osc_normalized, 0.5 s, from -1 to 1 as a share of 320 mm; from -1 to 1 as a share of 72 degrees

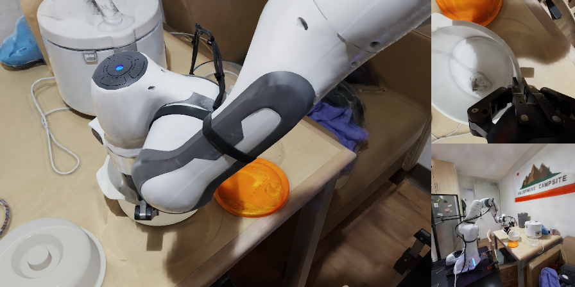R 564 250 76, 8 -10 -99, -71 70 -13, 11. Camera 121 508 758, 51 -47 -72, -68 -73 0

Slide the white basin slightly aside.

[0.008, 0.080, 0.002, -0.001, 0.000, -0.206, 1.00]
